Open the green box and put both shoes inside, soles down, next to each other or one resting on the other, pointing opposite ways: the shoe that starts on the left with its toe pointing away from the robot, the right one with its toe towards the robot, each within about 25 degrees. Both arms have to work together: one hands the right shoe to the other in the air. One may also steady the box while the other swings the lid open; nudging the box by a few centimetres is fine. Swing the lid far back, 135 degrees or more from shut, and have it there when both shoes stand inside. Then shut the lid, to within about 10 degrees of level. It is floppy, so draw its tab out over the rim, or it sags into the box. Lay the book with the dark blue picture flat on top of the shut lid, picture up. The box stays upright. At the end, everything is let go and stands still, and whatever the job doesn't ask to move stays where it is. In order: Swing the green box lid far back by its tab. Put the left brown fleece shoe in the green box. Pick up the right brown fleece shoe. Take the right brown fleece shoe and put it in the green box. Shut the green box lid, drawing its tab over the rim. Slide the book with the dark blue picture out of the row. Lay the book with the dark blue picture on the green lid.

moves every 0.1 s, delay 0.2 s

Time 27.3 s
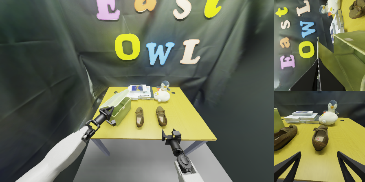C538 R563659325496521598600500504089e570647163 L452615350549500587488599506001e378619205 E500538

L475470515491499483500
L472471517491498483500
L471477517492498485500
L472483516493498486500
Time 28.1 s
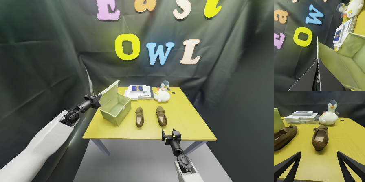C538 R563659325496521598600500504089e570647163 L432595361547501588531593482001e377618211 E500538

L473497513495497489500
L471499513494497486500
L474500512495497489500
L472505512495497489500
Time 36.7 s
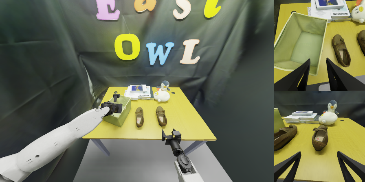C538 R563659325496521598600500504089e570646163 L464627355513574566599496485040e377607249 E500538

L531515491487486504500e504312606
L520515492488485505500e505314599
L510515493489482508500e507319592
R500494500 L514523494488483507500e517328595
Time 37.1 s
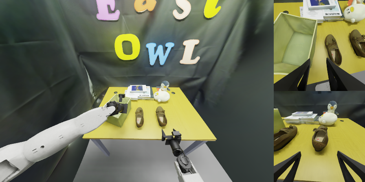C538 R563660325496521598600500504089e570645163 L475626353519575564598492481040e377599258 E500538

R500495501 L506530495488482508500e518341588
R500498501 L498537496490481511500e519354581
R500504501e498468505 L490542496490481512500e520365573
R500506499e498463505 L496548499489480513500e531375576
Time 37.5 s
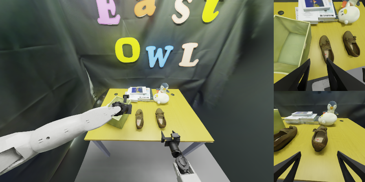C538 R568665327496521598600500504089e575644165 L488628354521576561598489481040e383590267 E500538

Re498461505 L502553503488482511500e542389579
Re498462507 L497553505490481514500e542402571
Re498462508 L501556505491483514500e548418567
Re499471506 L503565508490485513500e553441563
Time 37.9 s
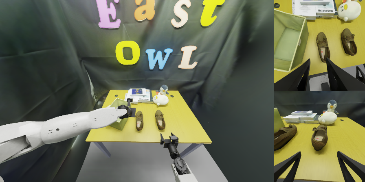C538 R565677328495521598600500505089e573647168 L491639353518581556598488486040e384585277 E500538

R500504499e499480504 L507566513490488512500e556464557
R499503499 L512559515491492510500e552488546
R500505500 L511540513495495506500e538498530
R500506500 L511530509496497503500e526511515
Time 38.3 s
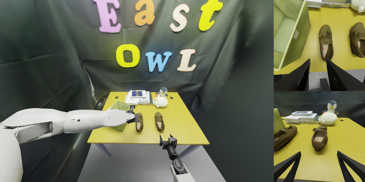C538 R561682325497522598600500503089e567645166 L491659351506588548600495496040e391577289 E500538

R500506500 L509520505496500501500
R500503499 L505517503496500500500
L502515502496499501500e506517497
L503512501497500500500e505518495
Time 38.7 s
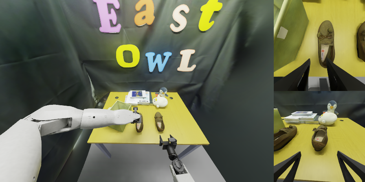C538 R567685321496521598600500504089e574646163 L500672351501590543600499500040e406582291 E500538

L504512498e504516495
L500512498498500500500
L500509500497500501500
L502507501
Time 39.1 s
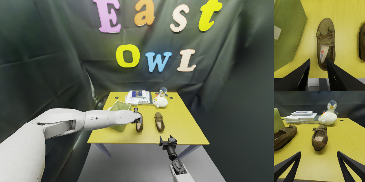C538 R567685321496521598600500504089e574646163 L501677351501591540600499500040e408587290 E500538

L504506501e504510497
L502505500e502510496
L499505497
L498502498
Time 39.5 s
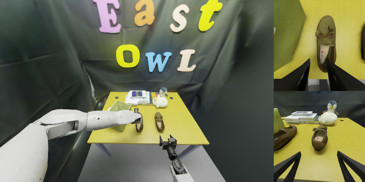C538 R567685321496521598600500504089e574646163 L502679352501592539600499500040e410589290 E500538

hold
hold
hold
L497513505499500500500
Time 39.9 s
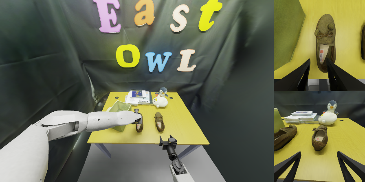C538 R567685321496521598600500504089e574646163 L502680351501592538600499500040e410591290 E500538

L495526509
L494531508499501500500e506531486
L497529502e504536481
L498525498e503532481
L495525497
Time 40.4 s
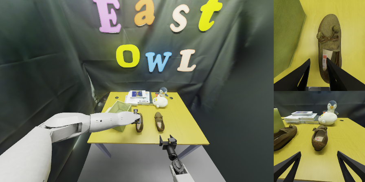C538 R567685321496521598600500504089e574646163 L501687356500592539600500499040e412595288 E500538

L498520497
L501513501
L503506502e504512493
L502504503e503512492
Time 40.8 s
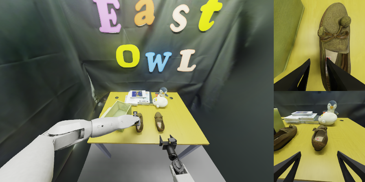C538 R567685321496521598600500504089e574646163 L499696355500593537600500500040e413604284 E500538

L500509498
L499514494
L500510498
L502506502
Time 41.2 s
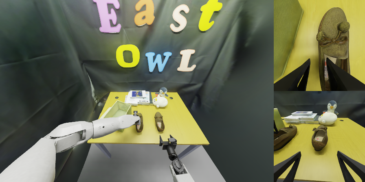C538 R567685321496521598600500504089e574646163 L500697357501593538600500500040e415607283 E500538

L502503501500501499460
L502501500499501499460
L500500499499500500476
L499500499500500501486
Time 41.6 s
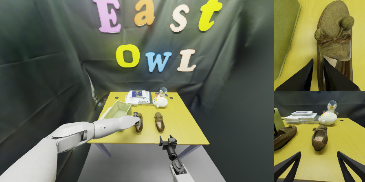C538 R567685321496521598600500504089e574646163 L500700357502593537600499499020e416608283 E500538

L499500499500500501486
L499500499500500500486
hold
hold
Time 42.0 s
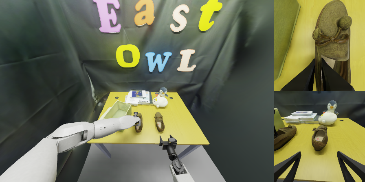C538 R567685321496521598600500504089e574646163 L500700357502593537600499499015e415608283 E500538

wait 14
L500484500
L500469500
L500454502502501499490
L499441510506502499490
L498434511508503499490
L498435508508503499490
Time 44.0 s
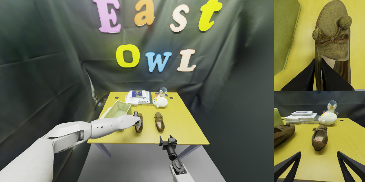C538 R567685321496521598600500504089e574646163 L501691354502593536600499497015e412604282 E500538

L498437505507503500490
L498432508508503500490e483439518
L494427511509504499490e479447509
L489423514509505499490e475456499
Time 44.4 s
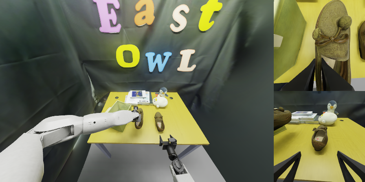C538 R567685321496521598600500504089e574646163 L500673354504591542600499493015e405593285 E500538

L476436518508504499490e471471488
L467458516505504500490
L461482511503504500490
L460493507501504501490
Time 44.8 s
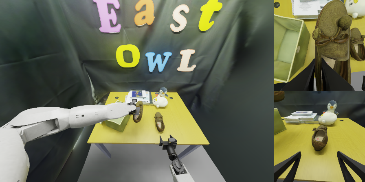C538 R567685321496521598600500504089e574646163 L496649360508586551599499486015e397579285 E500538

L466491510501503500490e480501478
L466489513501502500490e482504478
L465493514502502499490
L460502508499503501490
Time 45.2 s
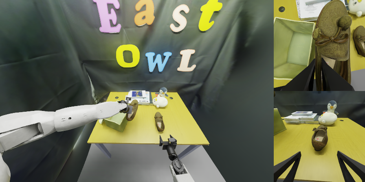C538 R567685321496521598600500504089e574646163 L483646362511585551598499479015e388577277 E500538

L457499511500503501490
L459495513501503500490e485497480
L463491515502502500490e487498482
L475494510
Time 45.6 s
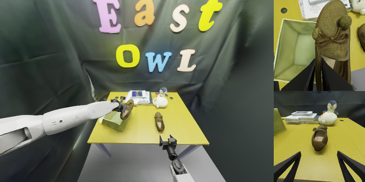C538 R567685321496521598600500504089e574646163 L469648365515586549596499473015e382577270 E500538

L480499504500501500490
L484496505
L483494507501501500490
L482493508501501501490
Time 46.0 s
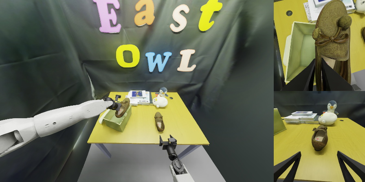C538 R567685321496521598600500504089e574646163 L459648368516586549595499470015e378576265 E500538

L485492507
L490492507
L492492507
L492492506501501499490
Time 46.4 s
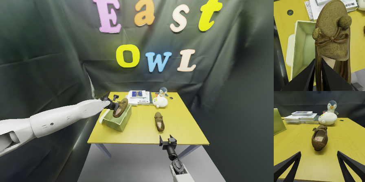C538 R567685321496521598600500504089e574646163 L454649369516586548595500469015e377575263 E500538

L491492505
L489492506
L493493505
L497493504
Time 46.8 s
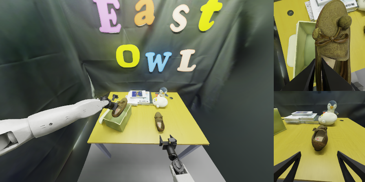C538 R567685321496521598600500504089e574646163 L452648370518586548595499468015e376575263 E500538

L499492504
L500492504
L499493503
L500496502
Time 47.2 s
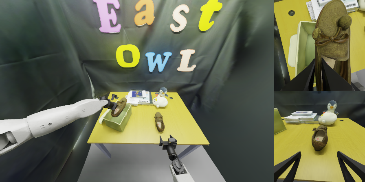C538 R567685321496521598600500504089e574646163 L450648371517586549595499468015e376574262 E500538

L499497501
L500497501
L500498501
hold
hold
